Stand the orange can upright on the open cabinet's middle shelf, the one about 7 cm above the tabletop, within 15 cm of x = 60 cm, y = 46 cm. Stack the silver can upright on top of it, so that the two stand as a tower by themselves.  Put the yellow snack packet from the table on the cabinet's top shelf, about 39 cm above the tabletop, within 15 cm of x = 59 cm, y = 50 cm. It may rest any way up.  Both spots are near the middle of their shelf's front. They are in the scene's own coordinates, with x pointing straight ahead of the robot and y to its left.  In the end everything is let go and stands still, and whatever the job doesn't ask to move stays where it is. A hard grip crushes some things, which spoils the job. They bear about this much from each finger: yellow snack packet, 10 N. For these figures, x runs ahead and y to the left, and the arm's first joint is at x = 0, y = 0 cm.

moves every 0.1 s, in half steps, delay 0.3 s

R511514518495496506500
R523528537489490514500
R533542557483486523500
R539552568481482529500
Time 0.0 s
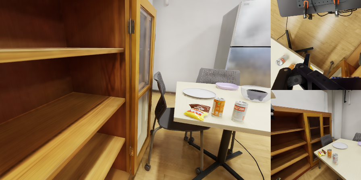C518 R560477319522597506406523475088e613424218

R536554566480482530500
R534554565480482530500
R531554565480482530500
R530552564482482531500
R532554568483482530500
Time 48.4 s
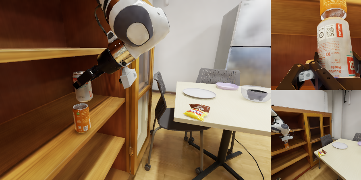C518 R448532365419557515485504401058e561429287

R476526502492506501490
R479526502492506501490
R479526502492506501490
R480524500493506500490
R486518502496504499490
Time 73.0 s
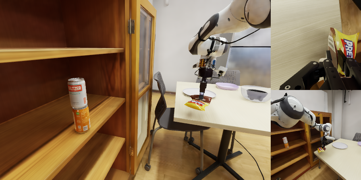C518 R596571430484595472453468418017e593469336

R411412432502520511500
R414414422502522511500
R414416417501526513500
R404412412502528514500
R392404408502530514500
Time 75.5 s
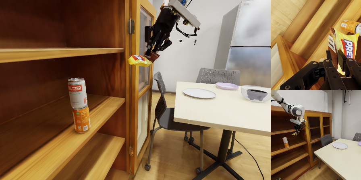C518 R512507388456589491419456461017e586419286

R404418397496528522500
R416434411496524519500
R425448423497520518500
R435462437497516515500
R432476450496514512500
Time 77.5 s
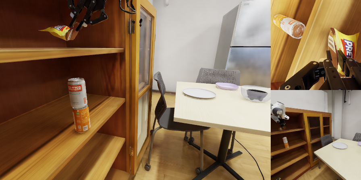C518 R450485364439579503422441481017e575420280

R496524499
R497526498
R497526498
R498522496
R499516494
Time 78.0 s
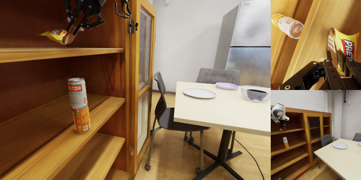C518 R447488365439579503422441481017e573421282

R499512494
R500508493
R500508493
R502508494
R502508494
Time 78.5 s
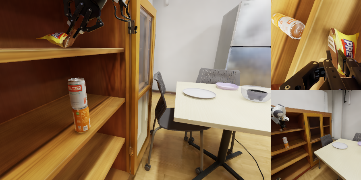C518 R447490365440580504421441481017e572422282

R504506495
R504502498
R506502499
R506502499
R506500499
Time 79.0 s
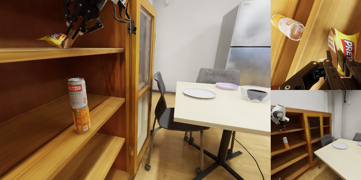C518 R446491365439579504422441482017e571422282

R506500499
R506500499
R504500498
R504500498
R504500498
R504500498
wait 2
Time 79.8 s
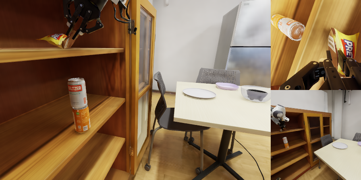C518 R447491365439579504422441482017e572422282

hold
R500500497500500500538
R498500499500500500538
R498500499500500500536
R497496500500500500527
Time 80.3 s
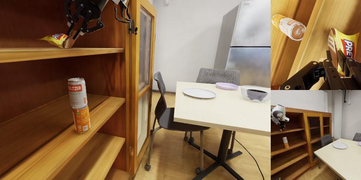C518 R447491365439579504421441482018e572422282

R497494500500500500519
R497494500500500500510
R497496500
R497496500
hold
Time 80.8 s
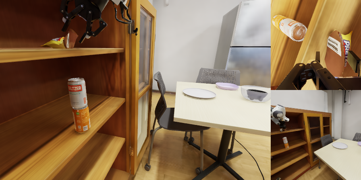C518 R447492364439580503421441482054e572422282

hold
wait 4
R514480501
R532460501
R554438498
R572422493
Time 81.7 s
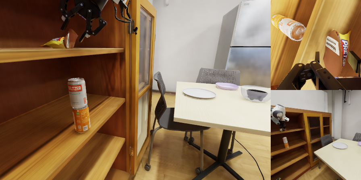C518 R447491364439579504422441482055e573421281

R587428487
R593446482
R591468478
R581484475
R569494477
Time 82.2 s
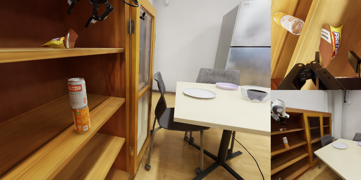C518 R454478365438579504422440481055e578418278

R558500478
R551504481
R546506484
R542506486
R538504488
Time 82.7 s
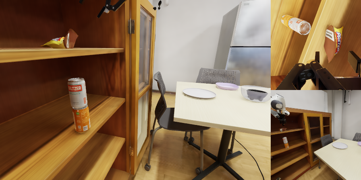C518 R465473363438579504422440482055e587415273

R538504488
R537504490
R533506492
R528506493
R522508494
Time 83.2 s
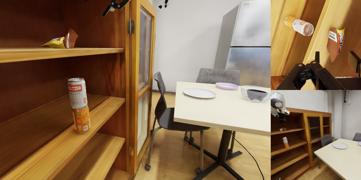C518 R469472361439579504422440483055e590414271

R519508494
R518508496
R518508496
R515506496
R510504497
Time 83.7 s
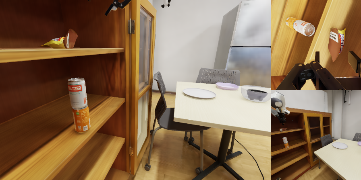C518 R471472361439579504422440483055e591414270

R505502496
hold
hold
R496500499
R496500502
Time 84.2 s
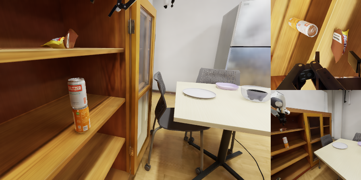C518 R473473360440580503421441482055e592413270

R498500503
R498500503
R498500503
R498500503
R498500503
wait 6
R496500502
hold
hold
hold
R496498502
R496498502
R498498503
hold
hold
hold
hold
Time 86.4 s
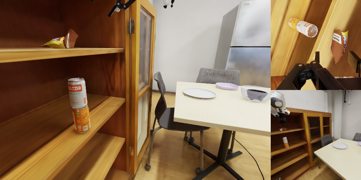C518 R473473360440580503421441482055e592413270

hold
hold
hold
hold
hold
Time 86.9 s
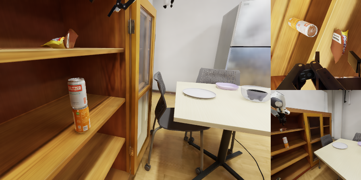C518 R473473360440580503421441482055e592414270

done
